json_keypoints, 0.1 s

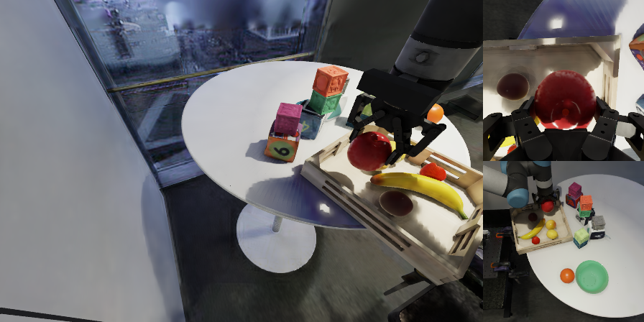R 437 174 108, 0 0 -100, 99 16 0, 66. Camera 284 534 378, 63 -28 -73, -41 -91 -1
{"arm": {"points": [437.3, 174.8, 228.3, 394.5, 167.2, 108.5, 479.3, 181.2, 108.1]}}

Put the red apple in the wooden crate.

{"arm": {"points": [438.6, 187.6, 211.6, 415.6, 183.3, 91.6, 461.2, 191.1, 91.5]}}
